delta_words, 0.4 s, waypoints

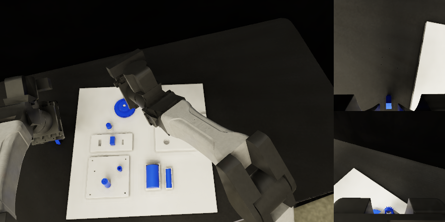R -110 724 412, -50 55 67, 80 1 59, 13. L -310 741 278, -10 92 37, 97 1 24, 30. Camera 777, 0 90 44, 100 0 0

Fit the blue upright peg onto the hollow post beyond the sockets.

R down 5 tipleft 1 close 13 L left 1 down 11 tipright 1 close 1
